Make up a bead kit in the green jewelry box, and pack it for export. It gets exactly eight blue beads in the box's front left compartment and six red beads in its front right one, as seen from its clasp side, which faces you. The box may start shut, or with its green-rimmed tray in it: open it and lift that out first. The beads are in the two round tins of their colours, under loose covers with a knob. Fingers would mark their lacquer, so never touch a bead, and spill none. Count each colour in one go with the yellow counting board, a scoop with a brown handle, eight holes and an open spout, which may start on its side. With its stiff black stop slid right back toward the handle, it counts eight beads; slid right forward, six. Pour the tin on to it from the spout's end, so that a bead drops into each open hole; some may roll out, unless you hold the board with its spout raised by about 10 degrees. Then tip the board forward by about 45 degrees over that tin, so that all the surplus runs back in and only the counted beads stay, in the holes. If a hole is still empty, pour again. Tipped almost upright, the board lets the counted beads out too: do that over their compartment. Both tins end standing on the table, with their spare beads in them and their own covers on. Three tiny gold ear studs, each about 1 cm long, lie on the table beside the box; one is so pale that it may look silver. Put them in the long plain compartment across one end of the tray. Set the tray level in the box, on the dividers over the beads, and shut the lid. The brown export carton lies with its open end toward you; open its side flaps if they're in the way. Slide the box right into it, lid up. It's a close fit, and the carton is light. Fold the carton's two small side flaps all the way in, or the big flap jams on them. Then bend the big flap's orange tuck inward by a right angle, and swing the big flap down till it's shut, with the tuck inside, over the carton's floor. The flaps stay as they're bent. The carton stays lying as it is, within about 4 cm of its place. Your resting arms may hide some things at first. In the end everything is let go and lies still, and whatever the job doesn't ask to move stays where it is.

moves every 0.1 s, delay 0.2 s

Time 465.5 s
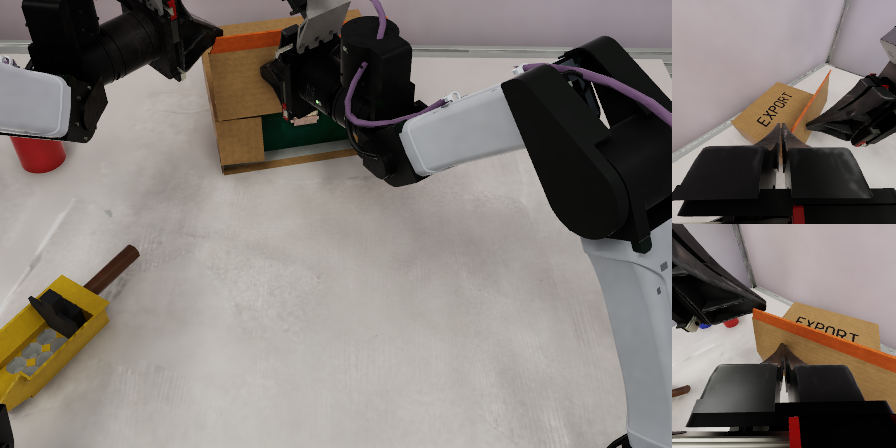C548 R479636436432503573573501568000 L467625441569501573573503431000

R501502501 L515506481499505500500
L515508481496505500500
L516511480495506500500
L516512480494506500500
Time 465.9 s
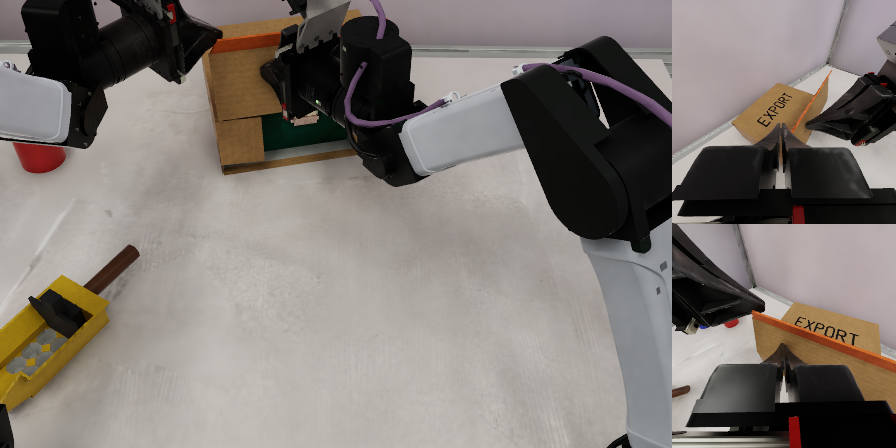C548 R479636436432503573573501568000 L467625440569500573573504431000

L515512480494506500500
L516512481494506500500
L516512481494506500500
L516512481494506500500
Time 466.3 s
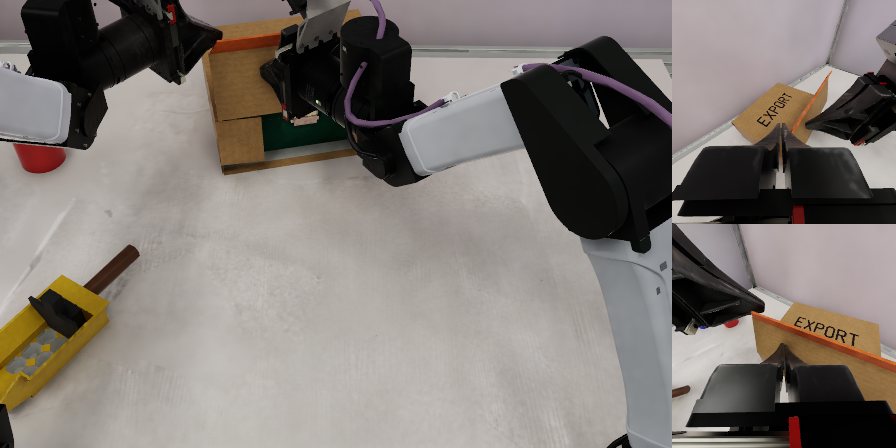C548 R479636436432503573573501568000 L467626440569500573573504431000

L515512481494506500500
L515511482494506500500
L510508489496504500500
L499505498
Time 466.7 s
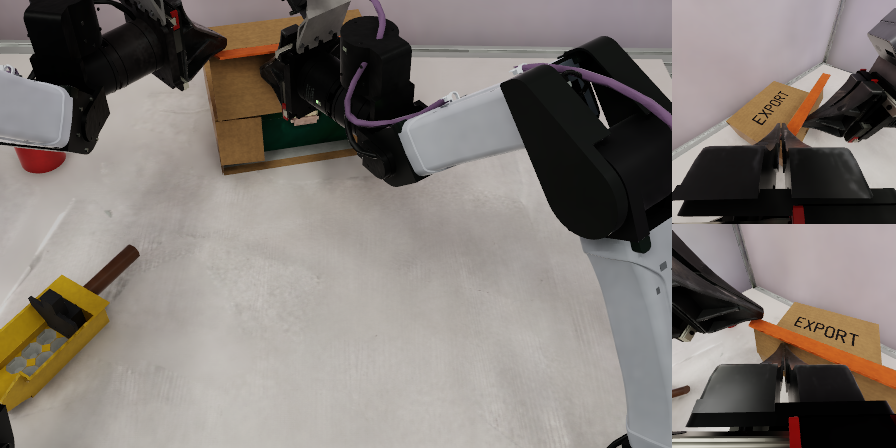C548 R479636436432503573573501568000 L469627437571501570570502429000

L491505503498497501500
L492505504498497501500
L493505503498497501500
L494505503
